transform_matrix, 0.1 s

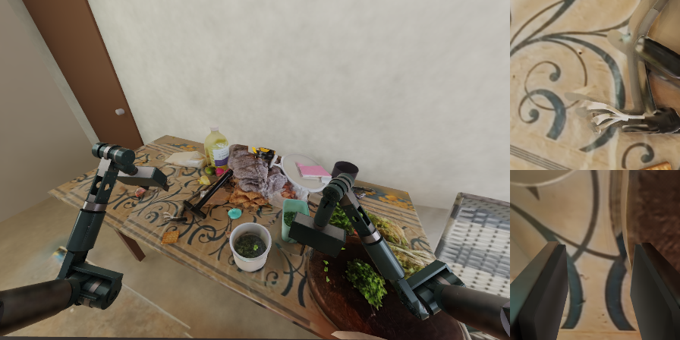R 422 -193 90, -1 4 -100, -44 -90 -3, 27. L 652 407 179, 47 -3 -88, -7 -100 0, 80. Base. Camera 100 -2 673, 81 -1 -58, 0 -100 2
right matrix: 0.896 -0.445 -0.007 0.422 -0.444 -0.895 0.037 -0.193 -0.023 -0.030 -0.999 0.090; gripper: 0.027
left matrix: 0.881 -0.070 0.467 0.652 -0.062 -0.998 -0.033 0.407 0.468 0.000 -0.884 0.179; gripper: 0.080
base: 0.000 0.000 0.000

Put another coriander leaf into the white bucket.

right matrix: 0.900 -0.436 0.000 0.397 -0.436 -0.900 0.007 -0.245 -0.004 -0.006 -1.000 0.070
left matrix: 0.881 -0.071 0.467 0.652 -0.063 -0.997 -0.033 0.407 0.468 -0.001 -0.883 0.179
base: 0.000 0.000 -0.001
